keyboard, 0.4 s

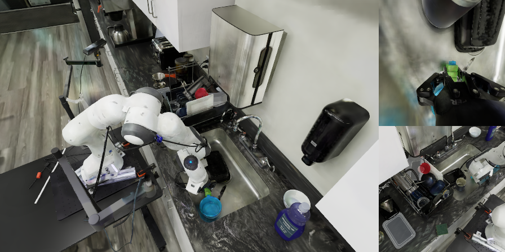R 103 1136 600, 28 96 10, 94 -29 18, 35. Camera 1172, 0 71 70, 100 0 0

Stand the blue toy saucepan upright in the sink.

> a35 r11 w38 i3 q8 j8 x35
